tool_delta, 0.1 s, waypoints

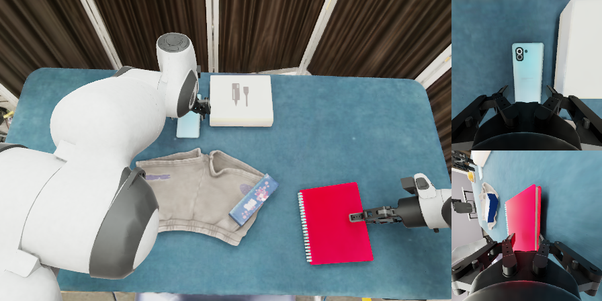R 392 815 132, -71 70 -2, 70 72 1, 51. L -100 824 450, 0 100 -1, 100 0 -1, 85. Camera 857, 2 93 38, 100 -2 0

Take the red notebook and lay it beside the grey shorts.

R499519482499500501499 L500500500
